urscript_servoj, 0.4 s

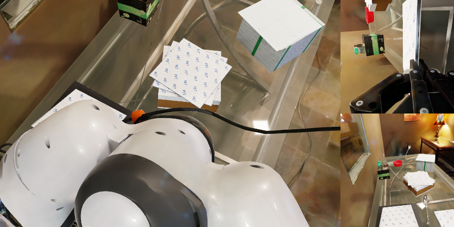R joints 27 60 50 -104 -103 72 60, 427 439 84, 81 -47 -34, -29 18 -94, 6. Camera 151 201 801, 45 -6 -89, -3 -100 6
servoj([0.4706, 1.0419, 0.8688, -1.8159, -1.7978, 1.2609, 1.0528])
rq_move(237)

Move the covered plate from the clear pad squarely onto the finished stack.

servoj([0.4841, 1.0177, 0.8667, -1.8122, -1.7847, 1.2137, 1.0297])
rq_move(255)
